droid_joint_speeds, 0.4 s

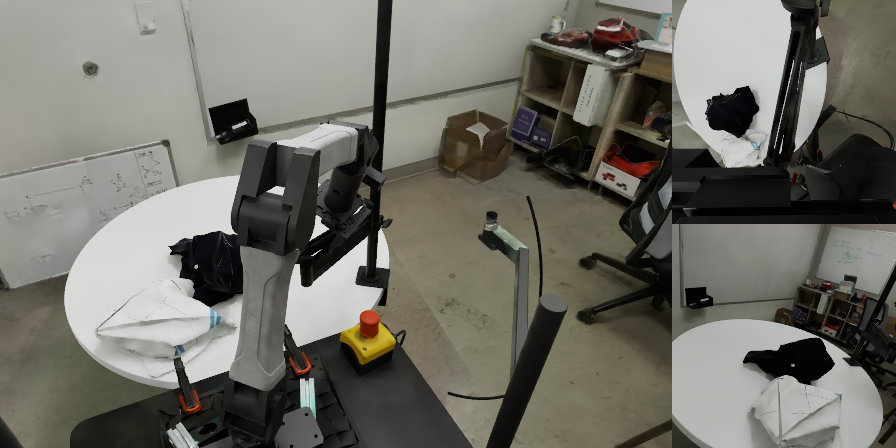R joints -46 112 98 -65 -18 12, 303 -227 273, 34 8 -94, -78 -54 -33, 63. Camera -391 38 847, 74 -33 -58, -41 -91 0

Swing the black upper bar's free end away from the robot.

[0.24, 0.07, 0.25, -0.15, 0.18, -1.56, 0.16]
